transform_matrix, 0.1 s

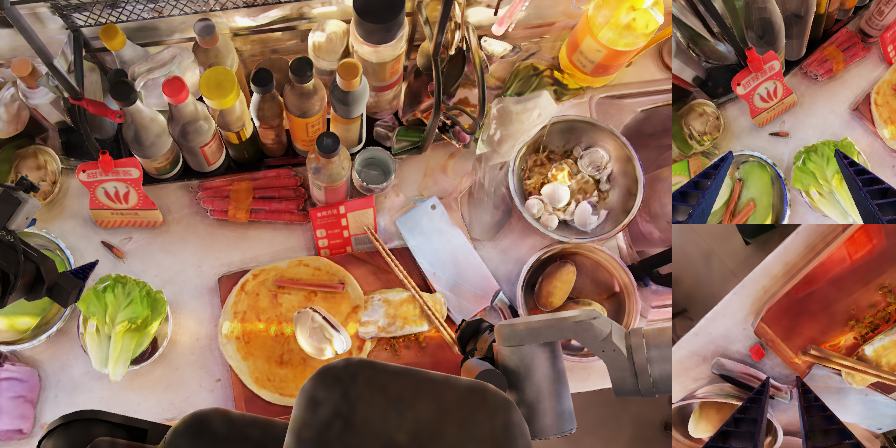R 226 -180 74, 10 0 -100, 33 94 3, 28. L 242 417 199, 52 -22 -83, -38 -93 1, 103. Camera 137 27 1096, 21 4 -98, 18 -98 0
right matrix: -0.940 0.328 0.096 0.226 0.330 0.944 0.002 -0.180 -0.090 0.034 -0.995 0.074; gripper: 0.028
left matrix: 0.768 -0.376 0.518 0.242 -0.307 -0.927 -0.218 0.417 0.562 0.008 -0.827 0.199; gripper: 0.103

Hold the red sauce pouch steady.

right matrix: -0.964 0.245 0.105 0.218 0.246 0.969 -0.006 -0.195 -0.103 0.020 -0.994 0.068; gripper: 0.027
